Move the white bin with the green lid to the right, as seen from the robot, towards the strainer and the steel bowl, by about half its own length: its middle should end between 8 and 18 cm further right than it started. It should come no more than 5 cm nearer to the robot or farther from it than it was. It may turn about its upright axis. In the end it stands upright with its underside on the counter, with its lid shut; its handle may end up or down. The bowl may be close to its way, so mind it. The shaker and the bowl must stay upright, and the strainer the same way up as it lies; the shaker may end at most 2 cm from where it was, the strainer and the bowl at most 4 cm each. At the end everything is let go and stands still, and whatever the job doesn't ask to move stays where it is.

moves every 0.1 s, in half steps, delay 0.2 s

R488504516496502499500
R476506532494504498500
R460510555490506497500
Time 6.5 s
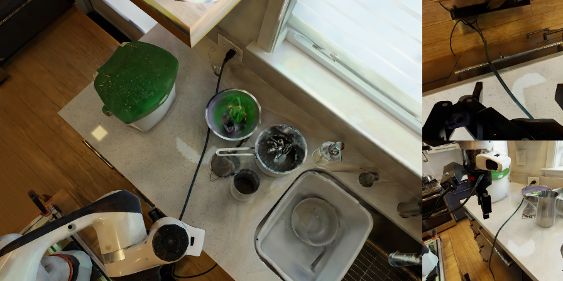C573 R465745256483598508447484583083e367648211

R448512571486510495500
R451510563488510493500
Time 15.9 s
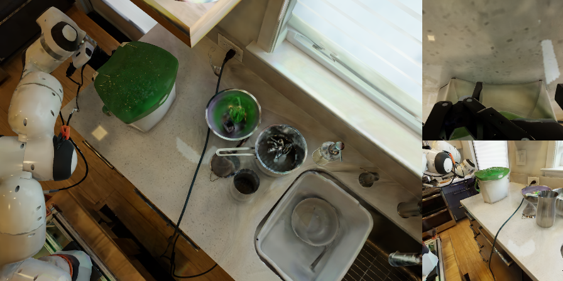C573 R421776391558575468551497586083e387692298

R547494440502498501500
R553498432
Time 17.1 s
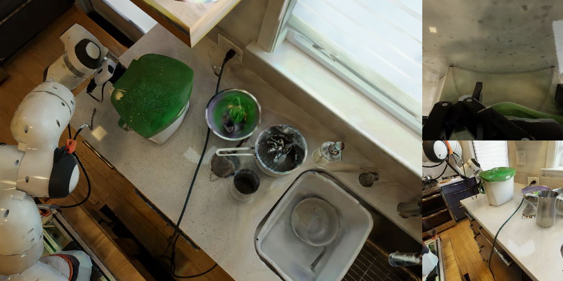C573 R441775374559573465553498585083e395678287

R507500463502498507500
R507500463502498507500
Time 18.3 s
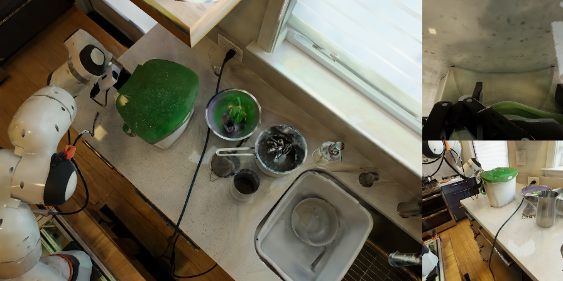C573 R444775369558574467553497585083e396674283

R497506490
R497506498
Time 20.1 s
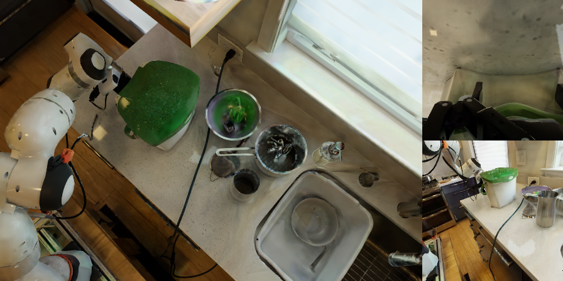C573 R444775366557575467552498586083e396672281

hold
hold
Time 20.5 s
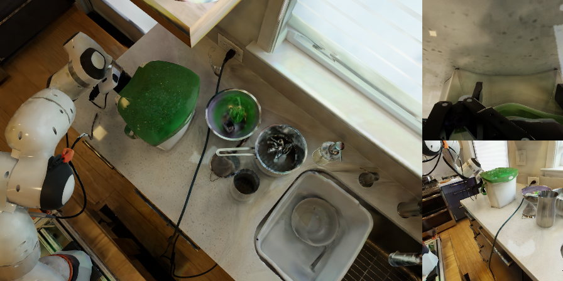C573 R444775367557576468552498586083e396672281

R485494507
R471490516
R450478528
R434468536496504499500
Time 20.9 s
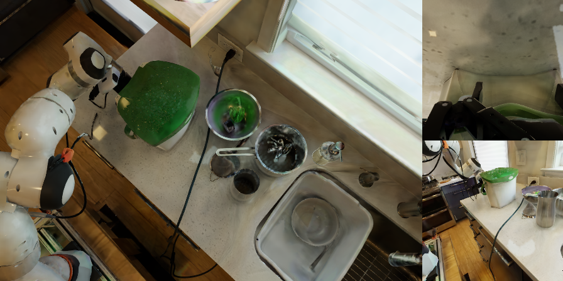C573 R443775368557576468551498586083e396672281

R439466532
R437454535
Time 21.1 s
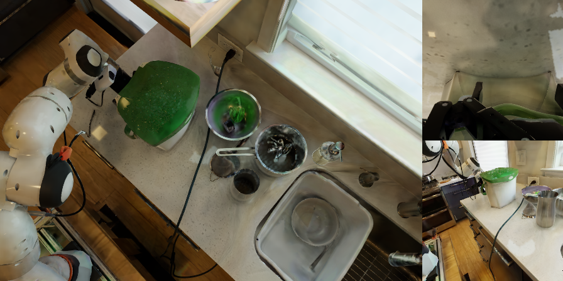C573 R440774370557576468551498586083e395673282

R438444537
R446438533
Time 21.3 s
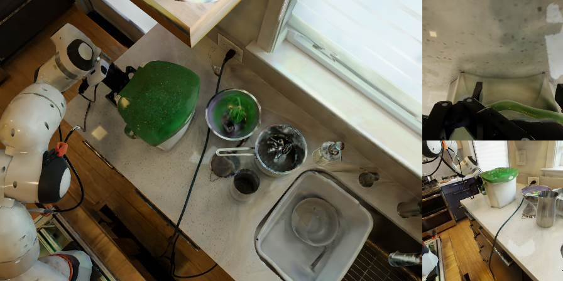C573 R434771373557575468551498586083e393673284

R451438529
R471458516
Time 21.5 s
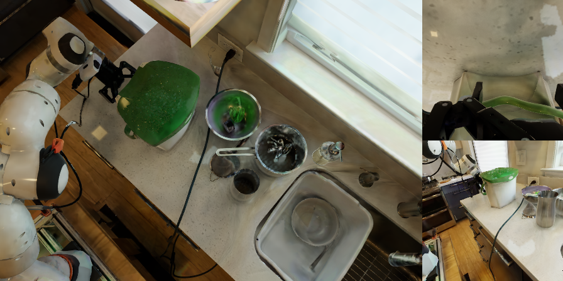C573 R430767376557575468551498586083e391674285

R488478506
R500494500
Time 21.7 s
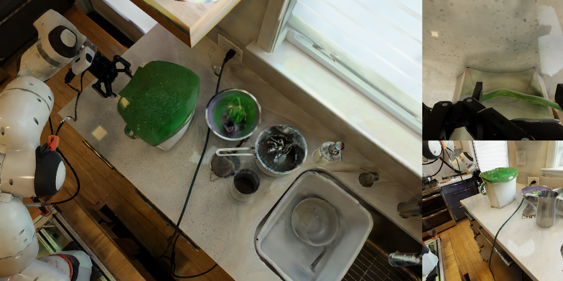C573 R425761379557575468552497586083e388675286

R504500495
R504500495
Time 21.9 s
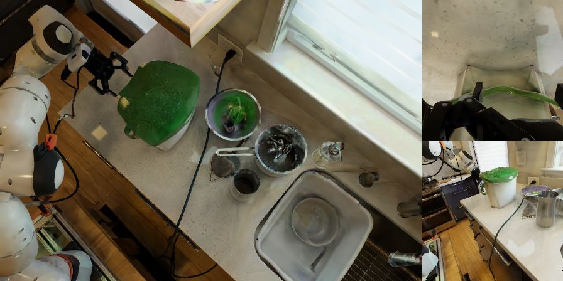C573 R424760379557575468552497586083e388675286

R502500494
R501498496
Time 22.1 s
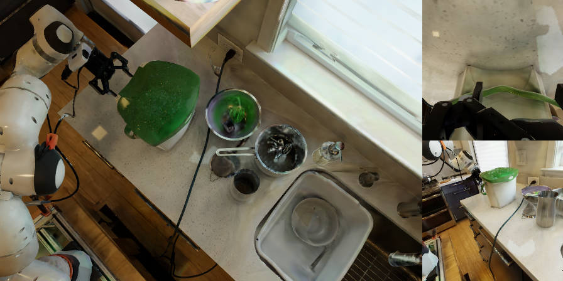C573 R425760379557575466552498585083e388676287

hold
hold
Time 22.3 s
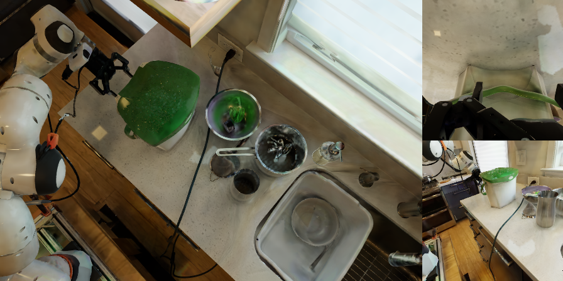C573 R425761379557575466553499585083e388676287

hold
hold
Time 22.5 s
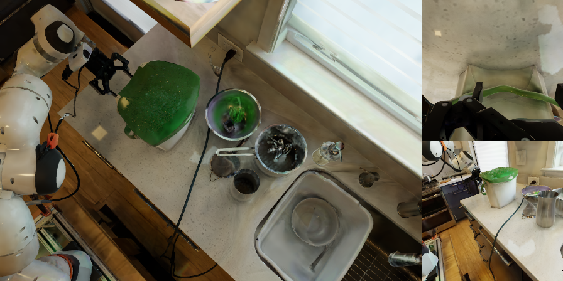C573 R425760379557575466553499585083e388676287

hold
hold
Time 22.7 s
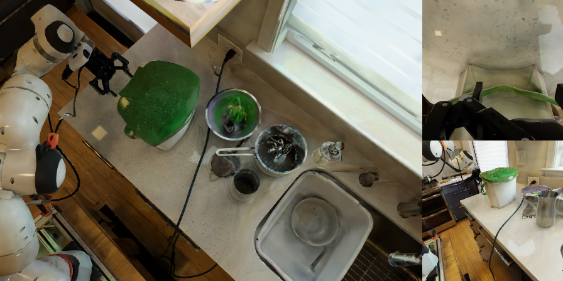C573 R425760379557575466553499585083e388676287

hold
hold
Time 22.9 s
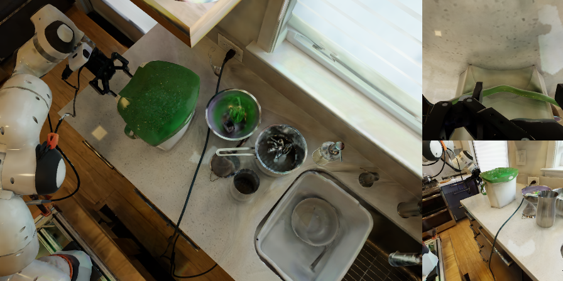C573 R425760379557575466553499585083e388676287

hold
hold
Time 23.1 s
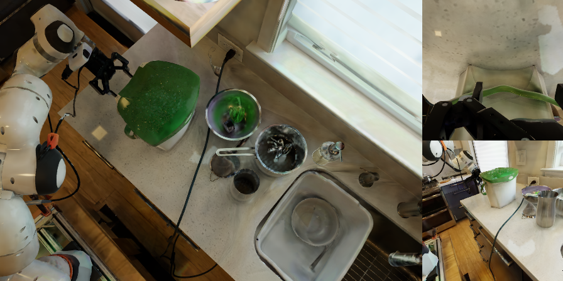C573 R425760379556575466553499585083e388676287

hold
hold
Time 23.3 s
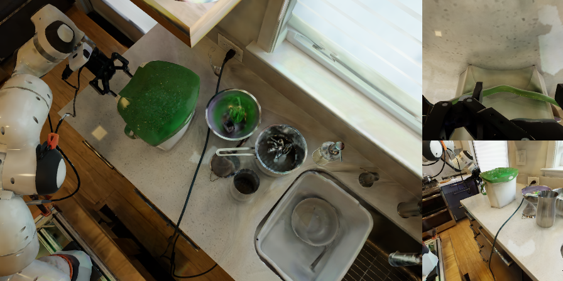C573 R425760379556575466553499585083e388676287

hold
hold
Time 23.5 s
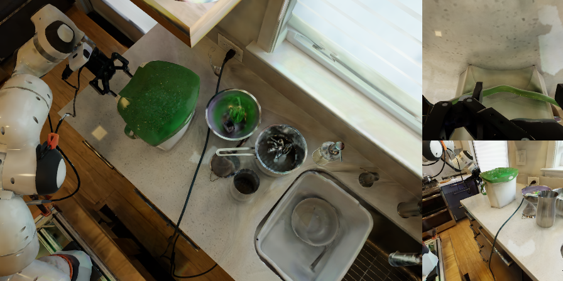C573 R425760379556575466553499585083e388676287

done
